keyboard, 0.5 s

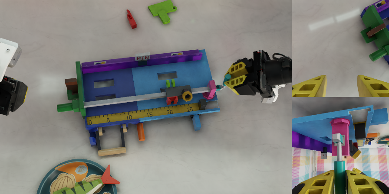R 221 736 373, -82 57 8, -10 0 -100, 11. L -252 679 316, 16 86 48, 95 0 -32, 35. Camera 859, 4 91 41, 100 -4 0

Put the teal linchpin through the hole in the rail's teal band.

R> x11
